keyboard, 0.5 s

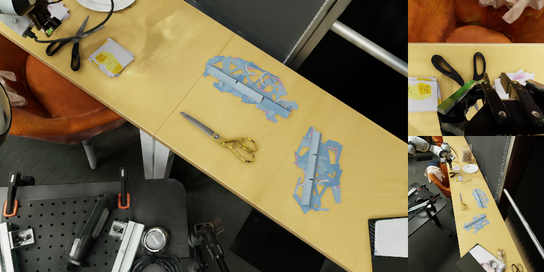R -336 784 588, -8 99 8, -84 -11 53, 29. Camera 852, 14 93 35, 99 -15 0

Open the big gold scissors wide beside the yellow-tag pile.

> a1 r2
